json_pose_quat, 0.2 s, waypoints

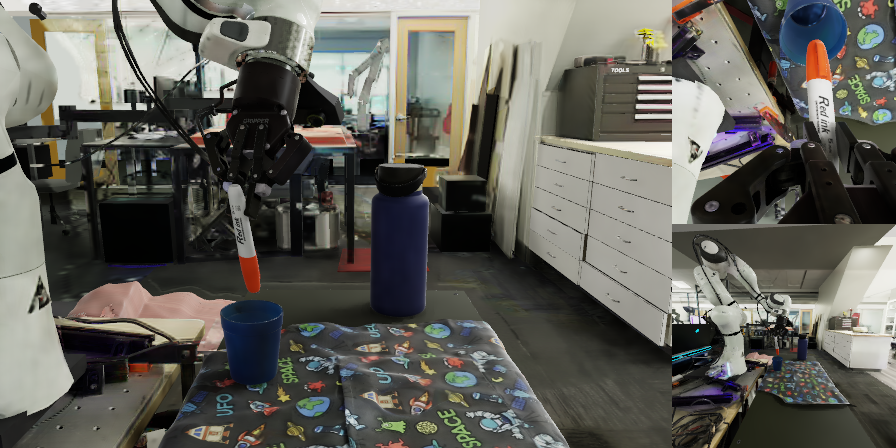R 250 77 215, -16 -43 -89, 94 -35 0, 20. Camera 363 -539 325, -1 98 -21, 100 1 0
{"arm": {"position": [0.250, 0.077, 0.215], "rotation": [0.135, 0.799, 0.554, -0.192], "gripper": 0.020}}

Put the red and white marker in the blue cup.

{"arm": {"position": [0.250, 0.076, 0.182], "rotation": [0.133, 0.799, 0.554, -0.192], "gripper": 0.000}}
